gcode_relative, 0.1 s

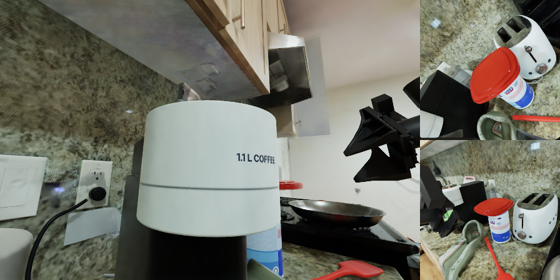R 404 -14 261, 94 13 -31, -11 -75 -65, 74. Camera 398 438 243, 65 -73 19, -75 -66 2

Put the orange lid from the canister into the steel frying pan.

G91 G1 X5.0 Y0.2 Z-1.4 A3.5 B-1.4 C-1.4 S74.0
